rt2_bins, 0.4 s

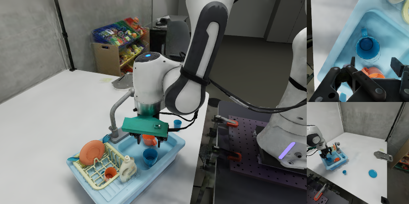R 451 114 130, 0 -1 -100, 99 12 0, 75. Camera 289 549 640, 26 -78 -57, -95 -32 0

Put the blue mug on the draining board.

0 126 124 120 128 128 130 38
